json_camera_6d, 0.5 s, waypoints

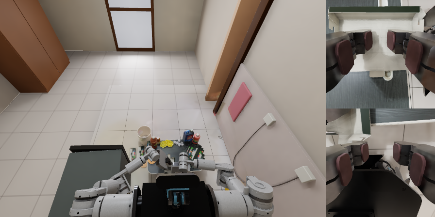R 147 679 1427, -2 70 71, 100 3 0, 60. L 79 609 1498, 45 59 67, -2 76 -65, 40. Camera 1549, 2 -65 -76
{"right": {"position": [0.147, 0.679, 1.427], "rotation": [0.022, -0.710, 0.704, 0.999, 0.032, 0.002], "gripper": 0.060}, "left": {"position": [0.079, 0.609, 1.498], "rotation": [0.893, -0.282, -0.351, -0.017, 0.758, -0.652], "gripper": 0.040}}

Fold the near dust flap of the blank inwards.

{"right": {"position": [0.147, 0.674, 1.430], "rotation": [0.029, -0.713, 0.701, 0.999, 0.037, -0.003], "gripper": 0.060}, "left": {"position": [0.079, 0.610, 1.498], "rotation": [0.893, -0.282, -0.350, -0.017, 0.758, -0.652], "gripper": 0.040}}
